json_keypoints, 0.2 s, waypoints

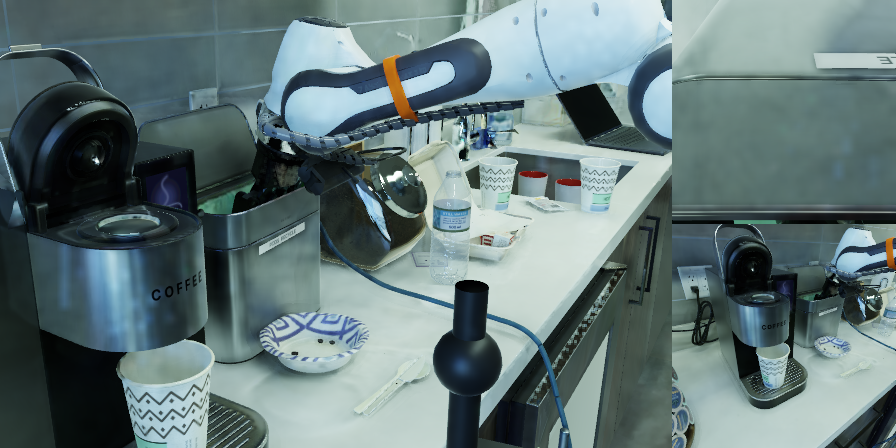R 862 97 125, 35 4 -94, -12 99 0, 66. Camera 165 862 486, 55 -77 -31, -81 -58 0
{"arm": {"points": [820.9, 92.1, 237.4, 867.5, 54.0, 125.1, 857.2, 139.2, 124.7]}}

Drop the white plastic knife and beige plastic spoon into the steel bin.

{"arm": {"points": [825.5, 91.4, 241.3, 872.8, 53.5, 129.1, 863.3, 138.9, 129.2]}}
